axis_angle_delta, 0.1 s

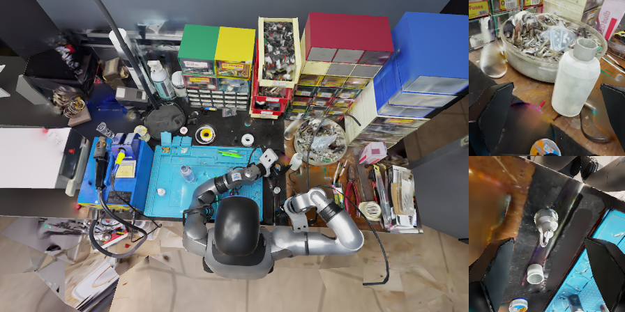R 126 -168 66, -1 9 -100, -36 93 9, 57. L 324 -160 85, 53 -81 -24, -81 -57 14, 72. Camera -30 11 1007, 36 2 -93, 5 -100 0

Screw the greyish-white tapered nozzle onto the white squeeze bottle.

right position: 0.5 0.5 -0.3; rotation: -0.57 -0.04 0.82 8.2; gripper: 5.8
left position: -1.1 -2.2 -1.4; rotation: -0.16 -0.98 -0.10 9.7; gripper: 7.2
